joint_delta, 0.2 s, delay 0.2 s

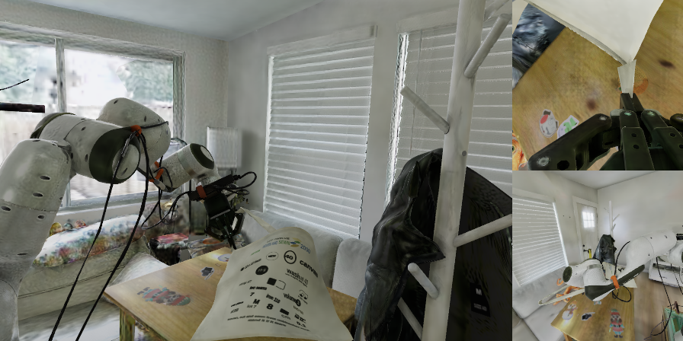R joints -4 23 34 -93 -49 83 -11, 579 73 145, -4 -71 -70, -76 48 -44, 3. Camera 6 -715 506, 63 77 -14, 78 -63 4

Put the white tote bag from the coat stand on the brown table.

R571620489607465445506497
